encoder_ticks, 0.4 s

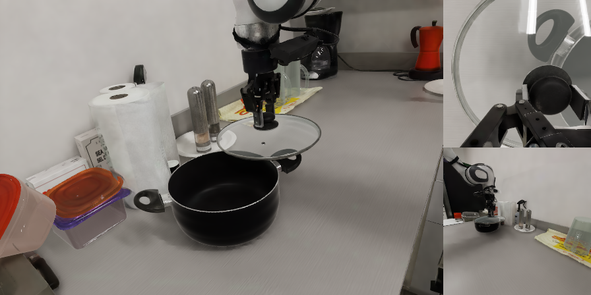R joints 4 20 0 -114 -2 132 7, 598 45 185, -3 -1 -100, -1 100 -1, 46. Camera 249 595 442, 60 -67 -44, -78 -62 -12
2097,2270,2050,748,2020,3555,2132,46

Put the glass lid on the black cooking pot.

2144,2289,2071,791,2018,3546,2205,6
